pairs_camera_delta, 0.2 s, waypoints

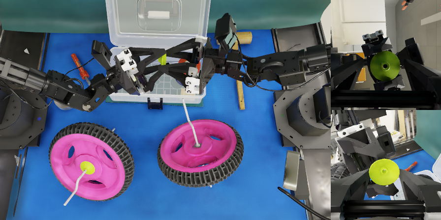R 0 -119 611, -98 -15 15, 21 -80 57, 42. L -6 -122 614, 88 -48 0, -16 -30 -94, 61. Camera 805, -1 -35 -93

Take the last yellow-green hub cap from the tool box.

R: position x=+0 y=+0 z=+0 rotation rx=+0.1 ry=-0.3 rz=+0.2 grip=-6 | L: position x=+0 y=+0 z=-2 rotation rx=-0.3 ry=+0.4 rz=-0.2 grip=-26
